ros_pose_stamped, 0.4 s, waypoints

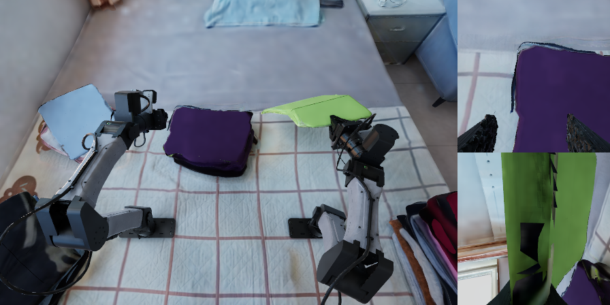R 307 -339 253, 95 23 -22, -23 1 -97, 12. L 361 262 211, 73 -15 -67, -9 -99 13, 51. Camera -137 -11 848, 48 2 -88, 1 -100 -2
right_pose: {position: {x: 0.3075, y: -0.3393, z: 0.2533}, orientation: {x: -0.599, y: 0.504, z: -0.369, w: 0.501}}
right_gripper: {position: 0.0119}
left_pose: {position: {x: 0.3612, y: 0.2625, z: 0.2108}, orientation: {x: 0.913, y: -0.017, z: 0.401, w: 0.076}}
left_gripper: {position: 0.0512}

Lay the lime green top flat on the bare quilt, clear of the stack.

right_pose: {position: {x: 0.2872, y: -0.3837, z: 0.2413}, orientation: {x: -0.554, y: 0.524, z: -0.445, w: 0.470}}
right_gripper: {position: 0.0000}
left_pose: {position: {x: 0.3612, y: 0.2623, z: 0.2106}, orientation: {x: 0.913, y: -0.018, z: 0.401, w: 0.076}}
left_gripper: {position: 0.0504}
